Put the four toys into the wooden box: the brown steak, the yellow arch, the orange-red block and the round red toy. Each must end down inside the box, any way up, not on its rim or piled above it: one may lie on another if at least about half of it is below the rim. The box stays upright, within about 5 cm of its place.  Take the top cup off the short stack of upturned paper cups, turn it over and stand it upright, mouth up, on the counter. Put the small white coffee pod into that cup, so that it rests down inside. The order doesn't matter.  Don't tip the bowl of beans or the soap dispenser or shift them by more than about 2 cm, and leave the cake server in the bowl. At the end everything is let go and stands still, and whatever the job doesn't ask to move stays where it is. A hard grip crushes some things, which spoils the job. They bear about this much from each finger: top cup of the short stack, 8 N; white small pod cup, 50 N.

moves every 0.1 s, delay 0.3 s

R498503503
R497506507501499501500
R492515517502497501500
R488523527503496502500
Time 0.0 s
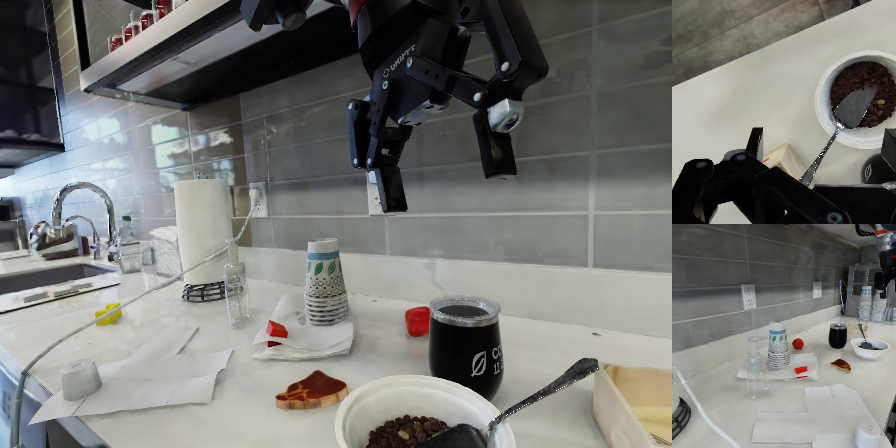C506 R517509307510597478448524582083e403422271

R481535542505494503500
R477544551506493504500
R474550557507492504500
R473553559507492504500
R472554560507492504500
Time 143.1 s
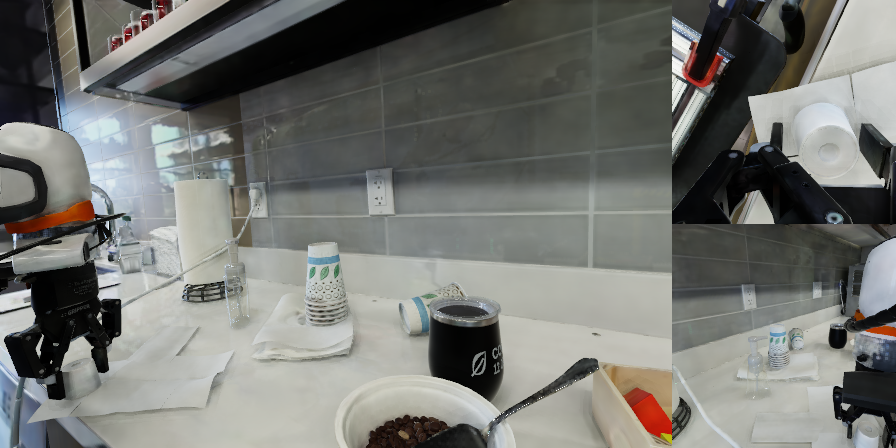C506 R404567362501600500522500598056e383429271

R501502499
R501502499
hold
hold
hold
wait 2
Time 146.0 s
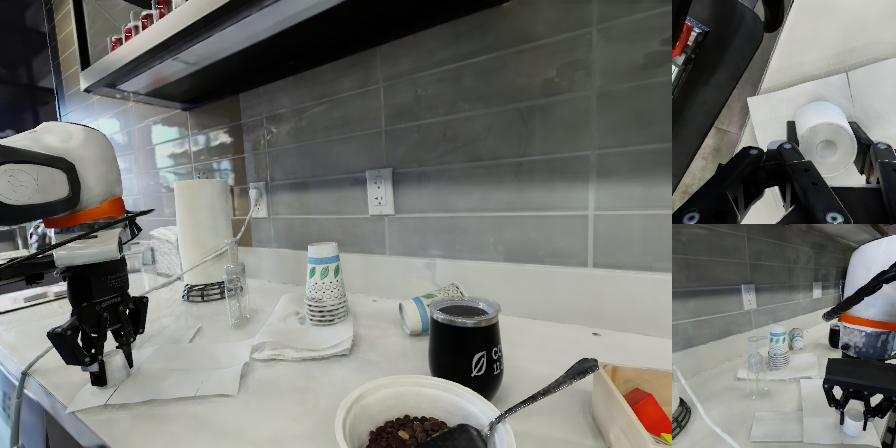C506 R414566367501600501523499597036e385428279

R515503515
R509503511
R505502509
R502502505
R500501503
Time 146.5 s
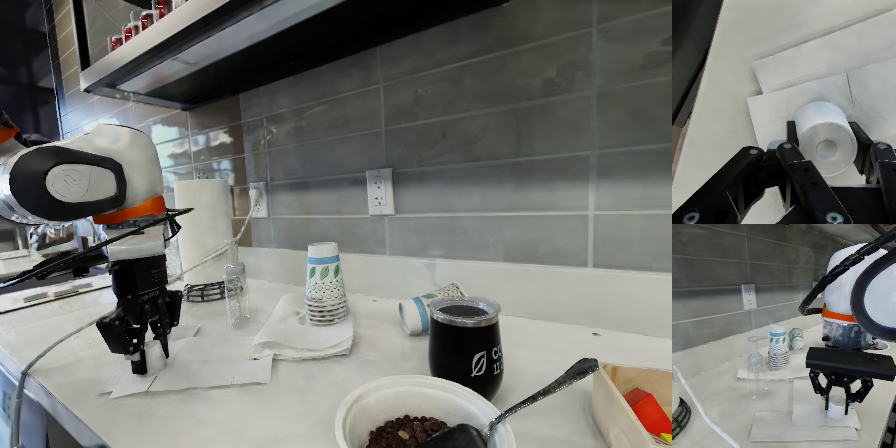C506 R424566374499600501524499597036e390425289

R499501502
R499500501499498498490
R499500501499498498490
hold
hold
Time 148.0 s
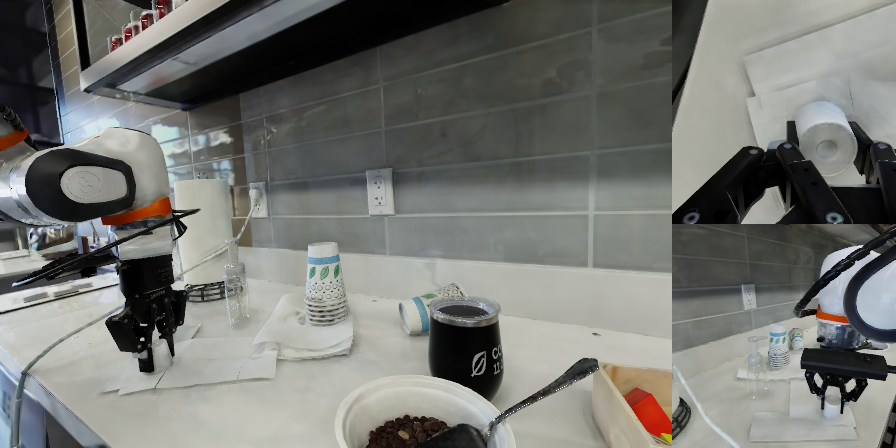C506 R424567375500600500522500598039e392425293

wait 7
R501494500
R501488500500499500500
R502473499500490502500
R501460499500481504500
R503456500501468506500
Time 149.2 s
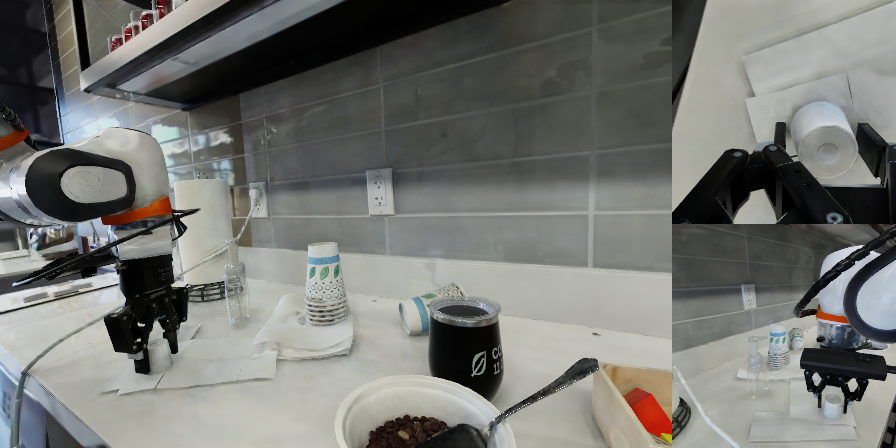C506 R425567376500600500523500597052e392425292

R505458501502459507500
R506468500503453509500
R506478498503450510500
R505486498504449511477
R504492499504449512477
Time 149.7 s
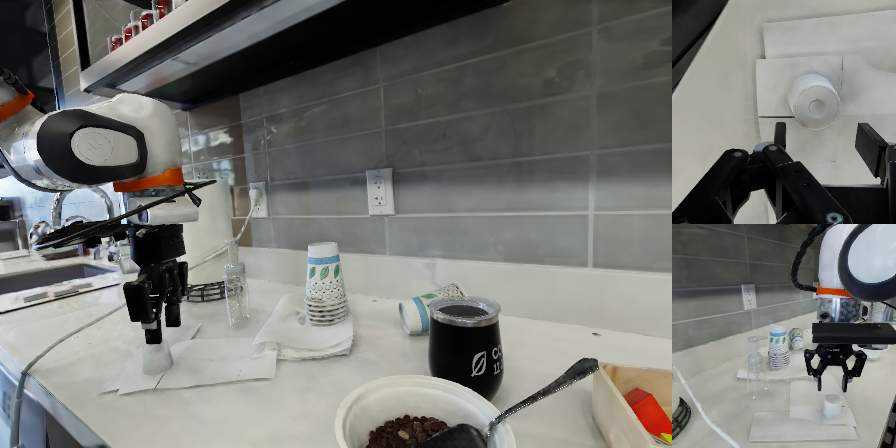C506 R429555376495600501493499600052e390425284

R503496500505449512481
R503499502506449513490
R503503503508449513500
R503505503509449513500
R503512503510450513500
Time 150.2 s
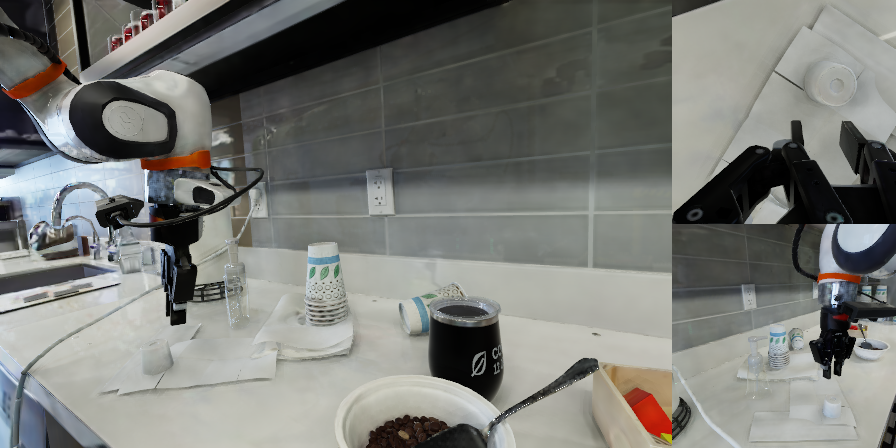C506 R434549375485599502437489577029e396423283

R504518503511450513500
R502527503510458511500
R501535504508466510500
R499533505505478507500
R498529507503486504500
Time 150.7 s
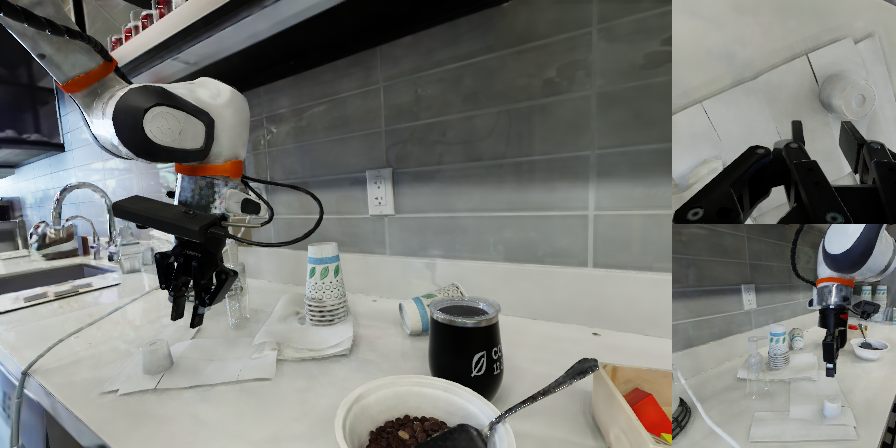C506 R438551375473596501407473524029e407421288

R497519507502492502500
R498511507501495501500
R498506506501497501500
R498503505
R498503504
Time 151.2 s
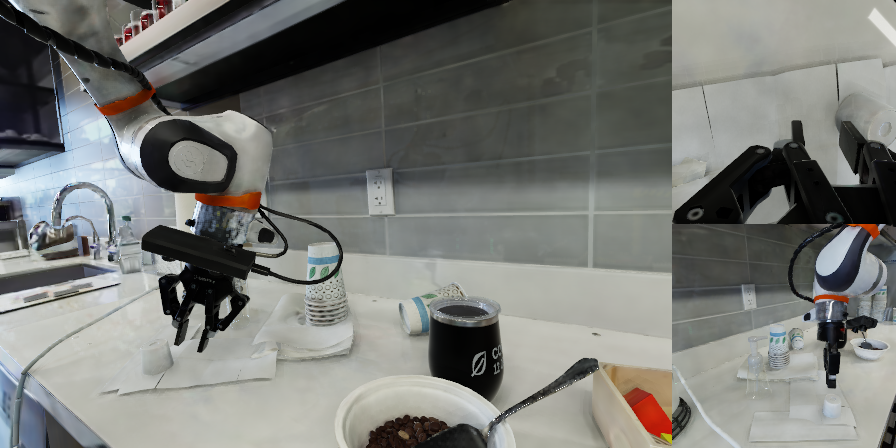C506 R438560374466594499406466502029e418420296

R498503504
R499503504
R499503503
R500503501
hold
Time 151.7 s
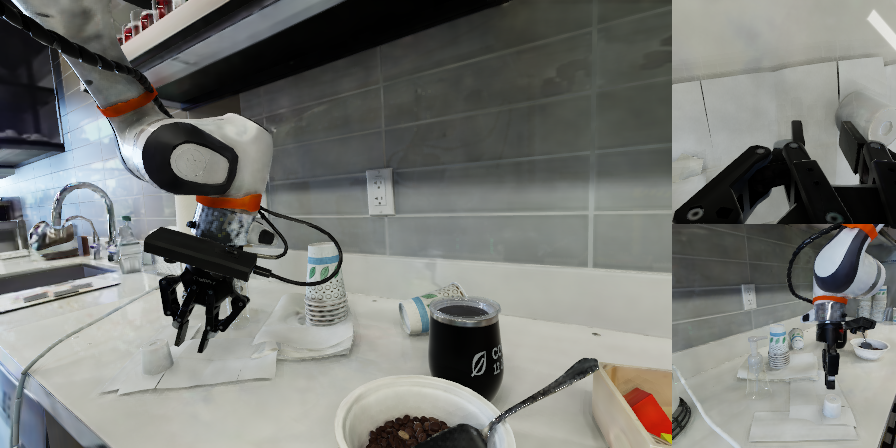C506 R438560375466594499406466500029e419420297

hold
hold
hold
hold
R500504500500499499500
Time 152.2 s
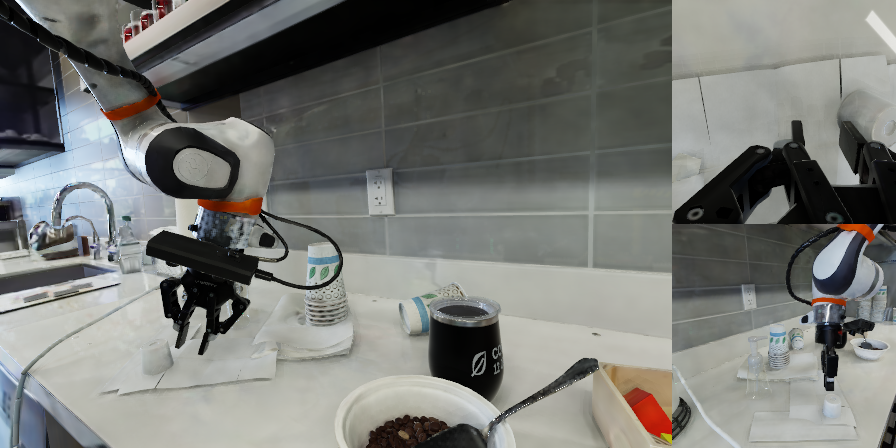C506 R438562376465594499406465499029e421420298

R499509500
R499513500500497499500
R498517499500497500500
R497516499
R497514499500498501500
R497512499
R498510500500498500500
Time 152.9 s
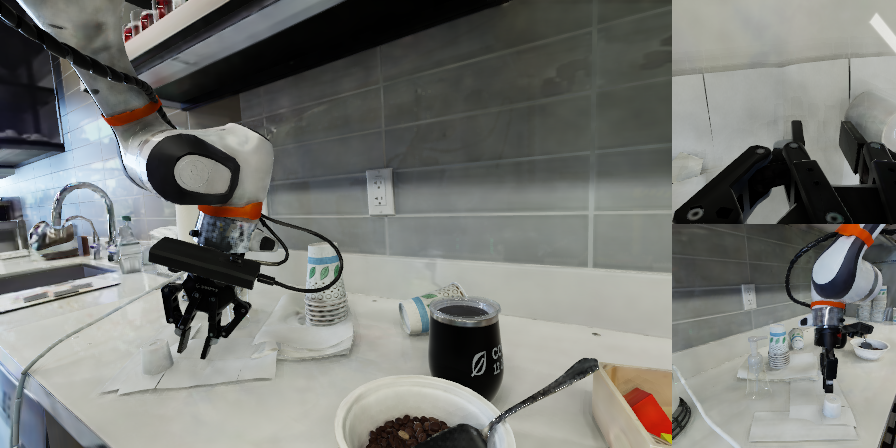C506 R438564376466594499406466497029e422421299

R498509500
R497508500
R497506500
R497504500
R498502500
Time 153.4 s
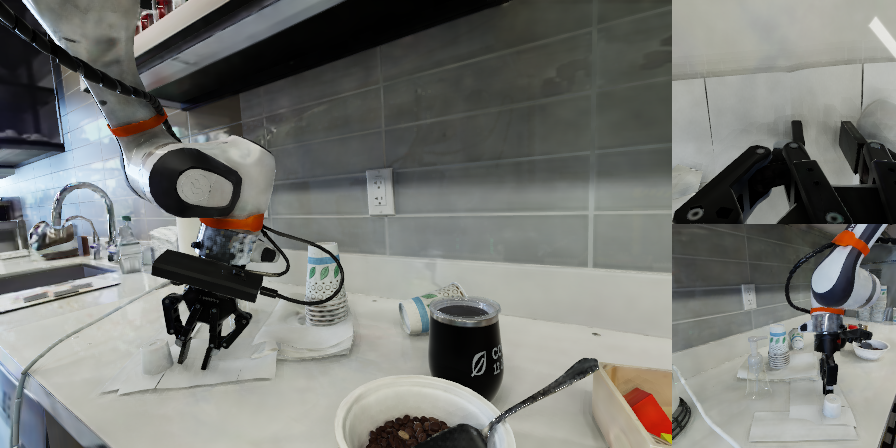C506 R438568376466594498406466495029e426422302

R498501500
R498501500
R498501500
hold
hold
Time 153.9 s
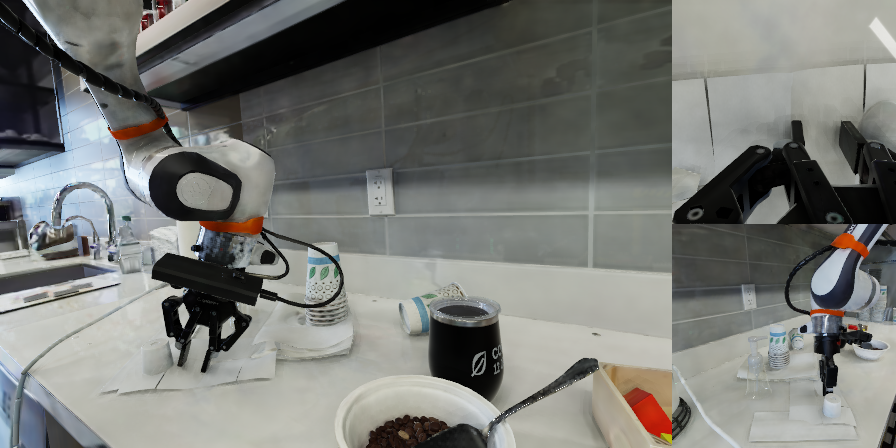C506 R438569376466594498406466494029e426422303

R501501499
R501501498
R501501498
R501501498
hold
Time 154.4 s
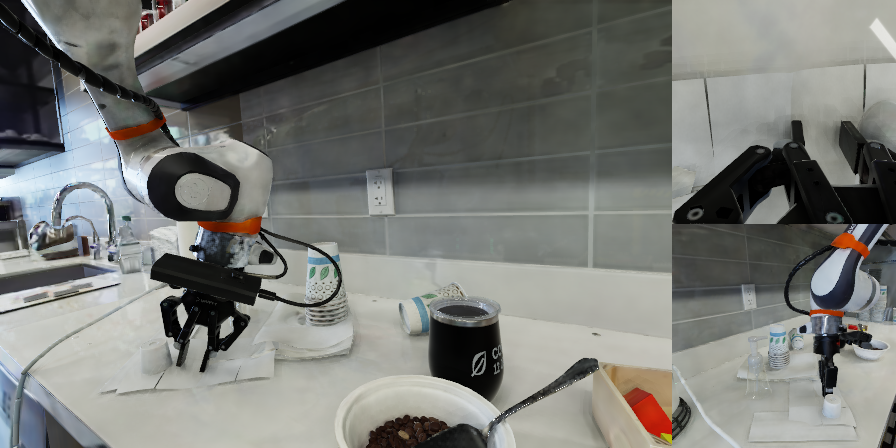C506 R437569376466594498406466494029e426422303

R501502499
R500503499
R500503499
R499504499
R499504499499500500500
R498504499499500499500
R497504499499500498507
R496504499499500498507
R496504499500500497508
R498504498500500497500
R498504498500500497505
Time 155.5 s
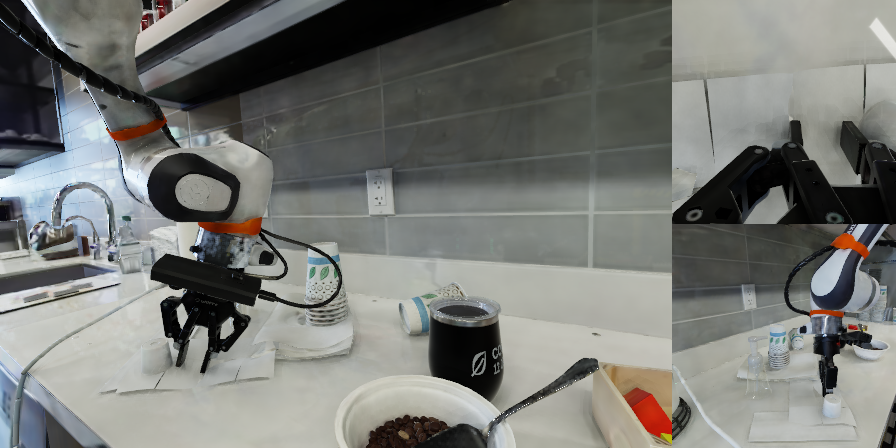C506 R437569376466594498406466494031e427422303

R498504498500500496500
R498504498500500496505
R498504498500500495500
R498504498500499495505
R498504498501499495500
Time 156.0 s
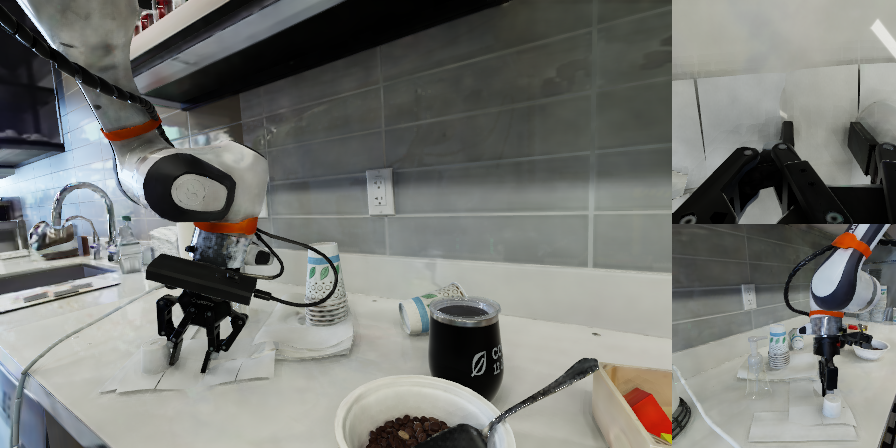C506 R436569376467594498406467494042e426422303

R497504498501499495505
R498504498501500495500
R497504498501500495505
R497505498500500495500
R497505498500500495505
